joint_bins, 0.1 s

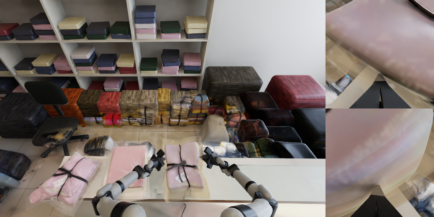R joints -39 47 -58 -69 44 -11 -35, 541 -185 126, 48 71 -52, 83 -55 1, 0. L joints -34 41 -59 -84 41 0 -14, 528 71 120, 56 -67 -49, -78 -63 -3, 0. Camera -52 53 1212, 71 3 -71, 3 -100 -2

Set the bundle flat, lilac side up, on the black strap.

128 126 129 131 126 128 128 0 128 126 129 131 127 129 128 0
